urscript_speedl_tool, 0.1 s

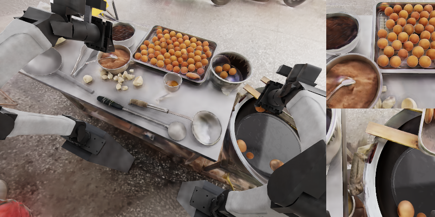R 402 548 282, 28 83 48, 86 1 -51, 35. L -219 422 481, 29 67 68, 92 1 -40, 42. Camera 946, 0 89 45, 100 0 0

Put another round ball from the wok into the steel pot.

speedl(in_tool([0.219, -0.192, -0.023, 0.13, 0.23, -0.17]), a=5) # right
rq_move(143) # right
speedl(in_tool([0.000, 0.000, 0.000, 0.00, 0.00, 0.00]), a=5) # left
rq_move(111) # left
